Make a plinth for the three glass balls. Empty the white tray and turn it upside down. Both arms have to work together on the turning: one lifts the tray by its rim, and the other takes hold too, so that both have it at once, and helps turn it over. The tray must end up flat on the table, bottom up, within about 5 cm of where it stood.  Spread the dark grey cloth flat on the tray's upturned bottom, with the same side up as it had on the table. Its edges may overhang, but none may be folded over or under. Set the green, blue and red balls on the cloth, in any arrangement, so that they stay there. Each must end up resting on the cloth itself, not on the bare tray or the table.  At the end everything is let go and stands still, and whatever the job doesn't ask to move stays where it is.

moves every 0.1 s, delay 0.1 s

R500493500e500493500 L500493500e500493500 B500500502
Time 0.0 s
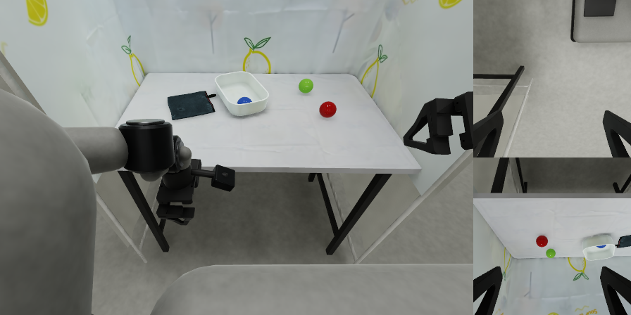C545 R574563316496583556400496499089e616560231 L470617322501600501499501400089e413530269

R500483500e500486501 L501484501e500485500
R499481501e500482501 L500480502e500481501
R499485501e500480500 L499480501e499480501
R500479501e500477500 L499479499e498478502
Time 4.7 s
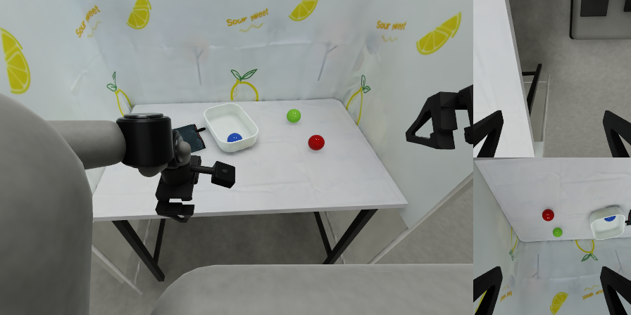C546 R578555317497583556400496499089e620552232 L474608323501600501498501400089e417523271

B519504493
B519504494
B519504493
B519504493
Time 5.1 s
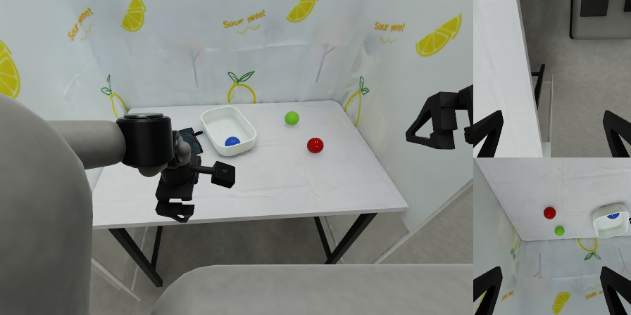C546 R570558317496583556400496499089e612555233 L467612323501600501498501400089e409526270

B519504493
B519504493
B519504494
B519504493
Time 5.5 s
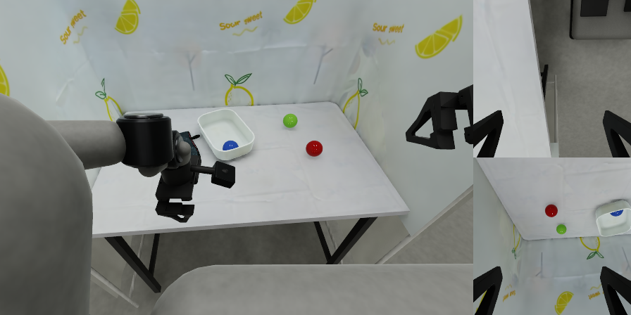C546 R577559316497583556400496499089e619556231 L474612323501600501498501400089e417526270

B519504493
B519504493
B519504493
B519504493
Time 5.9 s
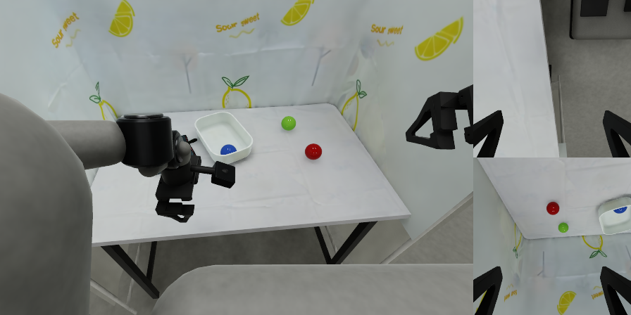C546 R576557318496583556400496498089e619554233 L473611323501600501499501400089e416525270

B519504494
B519504493
B519504493
B519504493
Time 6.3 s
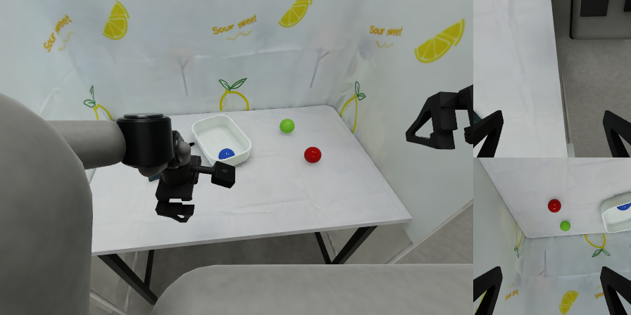C546 R575563318496583556400496498089e618560234 L472616324501600501499501400089e415530271

B519504493
B519504493
B519504493
B519504494
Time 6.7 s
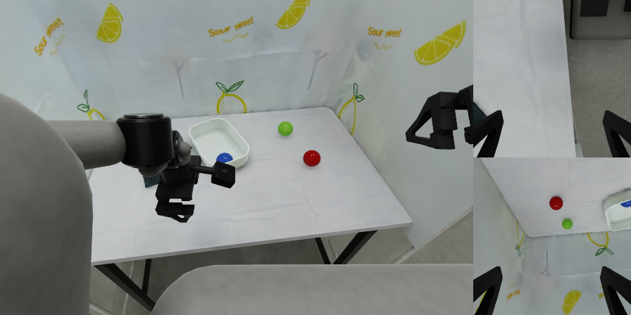C546 R572558322496583556400496498089e615555238 L469611328501600501499501400089e412525274

B519504494
B519504493
B519504493
B519504493
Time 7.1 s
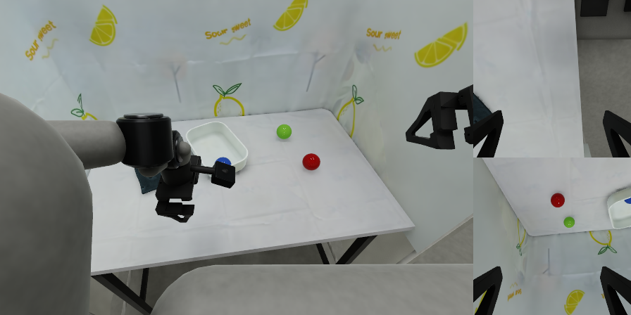C546 R577558319496583556400496499089e620555234 L474611325501600501499501400089e416526272

B519504493
B519504493
B519504493
B519504493
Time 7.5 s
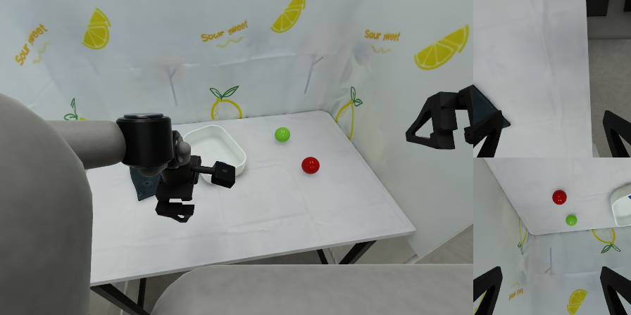C547 R576558315496583556400496498089e619555230 L473612320501600501499501400089e416526267

B519503493
B519503493
B519503493
B519503493
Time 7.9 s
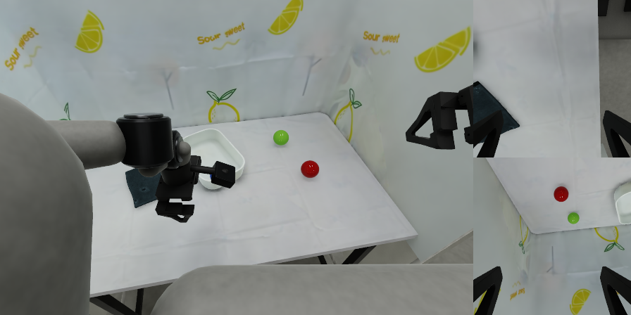C546 R575557315496583556400496499089e618554230 L472610321501600501499501400089e414524268

B519503493
B519503493
B520503493
B520503494
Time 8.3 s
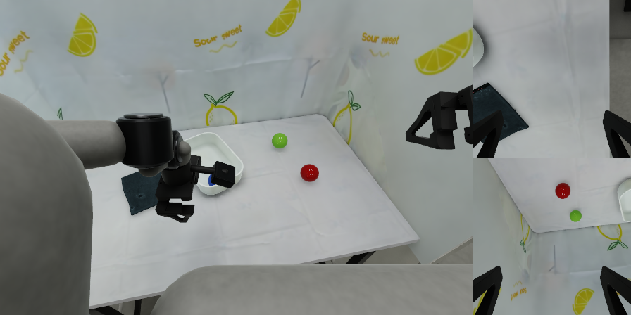C546 R576558320496583556400496499089e619555235 L473611326501600501499501400089e416526273

B520502494
B519502493
B519502493
B519502493
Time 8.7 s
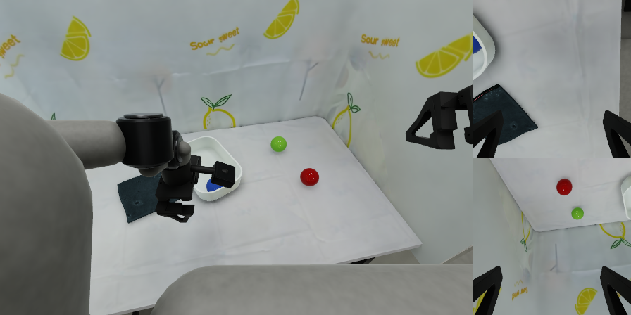C545 R578558320496583556400496499089e621555235 L475611326501600501499501400089e418525272

B519502493
B519502493
B519502493
B520502493
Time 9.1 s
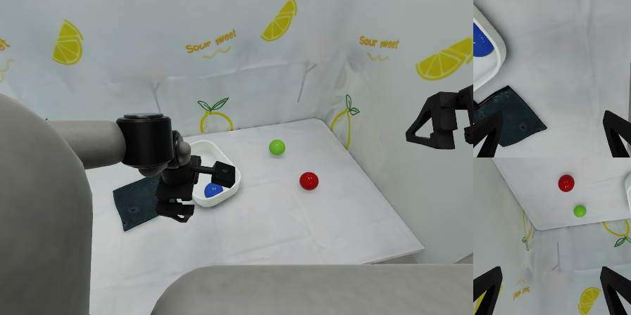C546 R575559316497583556400496500089e617556231 L472612323501600501498501400089e414526270

B520502493
B520502493
B519502493
B519502493
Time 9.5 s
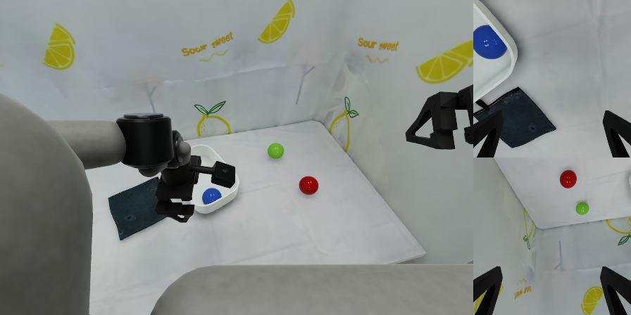C546 R575560321496583556400496499089e617557236 L471613327501600501498501400089e414528274

B519502494
B519502494
B515502495
B510501497
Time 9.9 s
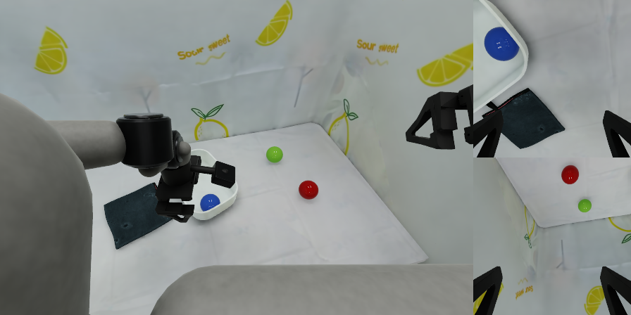C546 R576557316496583556400496499089e618554231 L473611322501600501498501400089e415525269

B505500499
hold
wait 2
R498505503499501504500 L501502504499504500500
R495510506499503508500 L502504508498508500500
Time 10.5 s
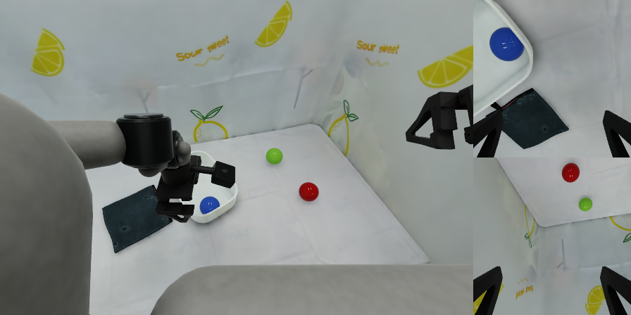C546 R575556315496583556400495499089e618553229 L472609321501600501497501400089e415524268

R493521511497506514500 L503509513496515501500
R490527513497506518500 L506512516495520501500
R489531514496507521500 L507513518495523501494e511502519
R488531515496508522500e496520493 L507513519495524501494e512504520
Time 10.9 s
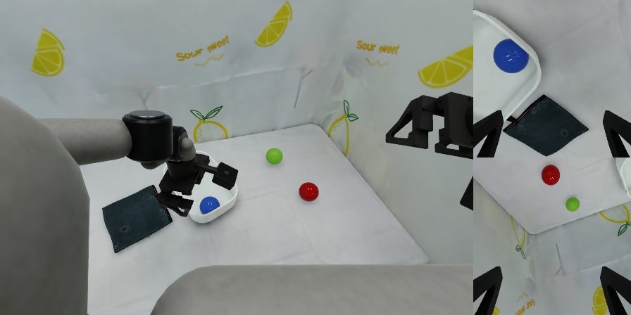C546 R571565319482582554404474506089e617556227 L474614327500600496475496403088e417525272

R488531516496508522500e496521495 L507512521495524502494
R487524517499508521500 L508512522495523502500
R488524517499508521500 L508512522495523501495
R487532515496507522500 L508515519494523501500
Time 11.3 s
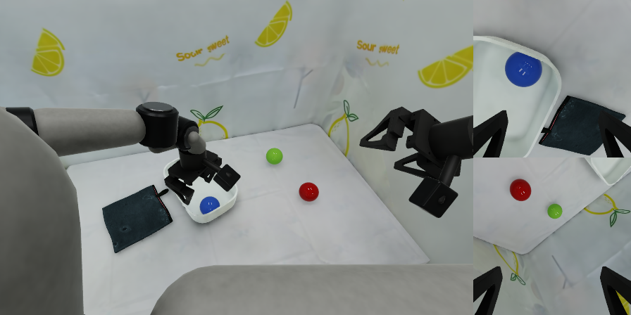C546 R566577326462576553418446518089e616563225 L476619335496599490444489418080e421529280

R487534514496507522500e496516498 L507514517495521501495
R487533514496507521500e496517501 L508512516496520501500
R486526516498508521500 L506508511497514501500
R488523519498508521500 L504506508497509501500
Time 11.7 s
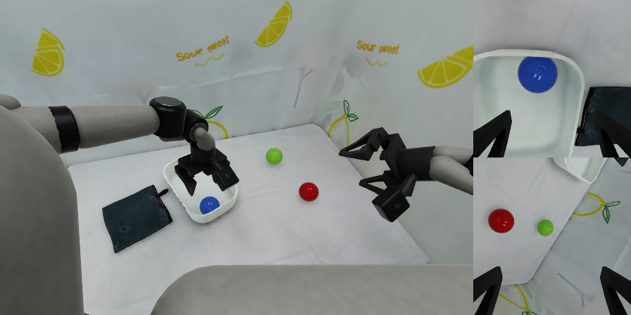C546 R560592332445564554441425530089e615568224 L479624342491599486423484438074e426535287

R487530516496507521500 L501503503498505501500
R488532517496507521500e505502517 L500500502
R489527516497506518500e504502520
R491520516498506516500 Le503493502
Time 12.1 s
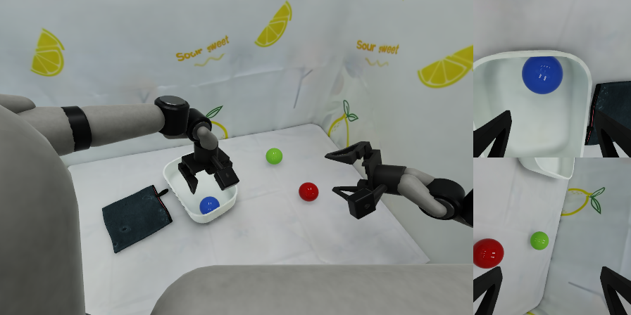C546 R554605337433548557472413540089e617569229 L479625343490598484420483442074e428537290

R497509515500505511500 Le503493502
R497509508500502506500
R499502506
R501501503
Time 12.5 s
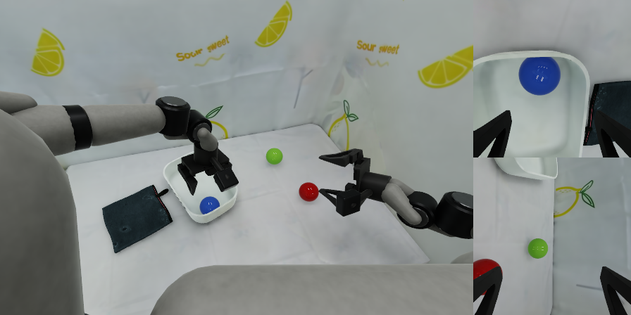C546 R552609341430537561488410542089e618567236 L479626343489598484420482443074e429536290

R501499502
hold
R502500501
R501500501
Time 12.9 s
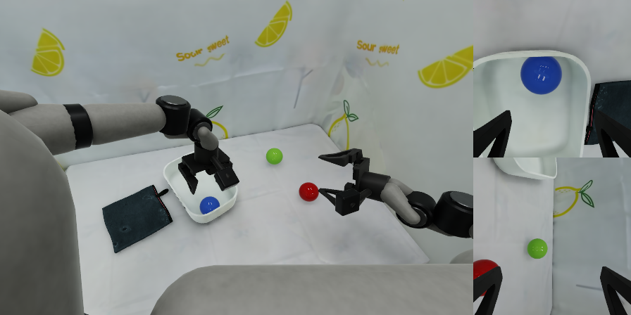C546 R551609342430537561488410541089e619567237 L479625343489598484420482443074e429536290

hold
hold
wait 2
L502511500
L504522500
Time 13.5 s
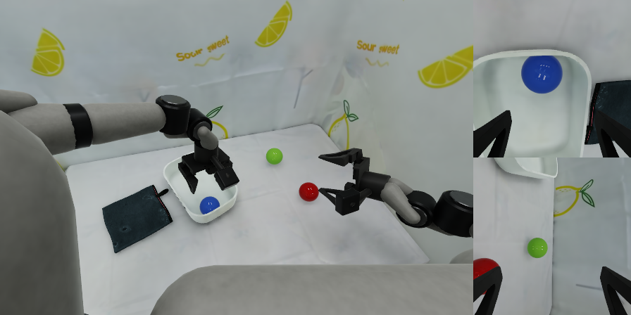C546 R552609342430537561488410541089e619567237 L479625343489598484420482443074e429536290

L506535499
L506546495
L502542494
L500533493
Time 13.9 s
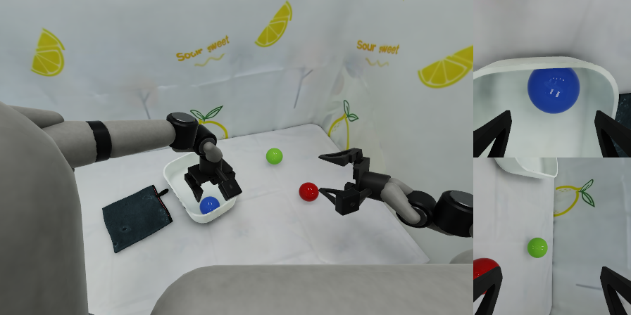C546 R552609342430537561488410541089e619567237 L481636344490598485420483443074e432542293

L498522496
L498516497
L499513498
L498513498
